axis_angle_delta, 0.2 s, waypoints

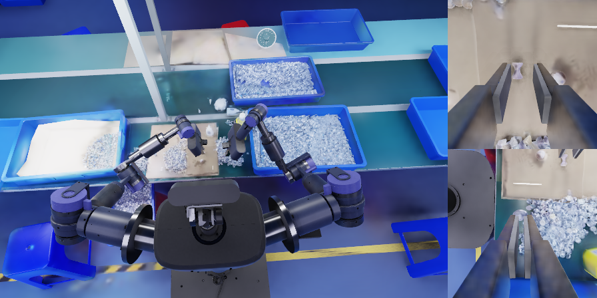R 404 -81 148, 1 33 -95, 100 5 2, 4. L 488 56 43, -2 -24 -97, -100 -1 2, 20. Camera -189 -37 1286, 48 -2 -88, -6 -100 -1

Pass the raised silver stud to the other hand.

right position: 0.5 1.7 0.8; rotation: 0.99 0.09 -0.06 7.8; gripper: 0.0
left position: -0.5 0.7 4.5; rotation: -0.53 0.62 0.58 11.5; gripper: 1.9
